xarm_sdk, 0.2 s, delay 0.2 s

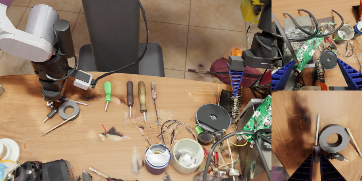R 225 -183 16, 1 0 -100, 98 -18 1, 16. L 337 336 197, 53 -8 -84, -15 -99 0, 103. Camera 650 36 753, -52 2 -86, 3 100 0
right.set_servo_cartesian([224.9, -183.1, 16.2, 179.6, -0.1, 79.4])
right.set_gripper_position(134)
left.set_servo_cartesian([337.4, 336.4, 197.1, 179.9, -32.7, -8.6])
left.set_gripper_position(850)

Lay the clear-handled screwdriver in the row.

right.set_servo_cartesian([223.9, -183.1, 24.2, 179.5, -0.1, 79.4])
right.set_gripper_position(0)
left.set_servo_cartesian([337.5, 336.4, 197.1, 179.9, -32.7, -8.6])
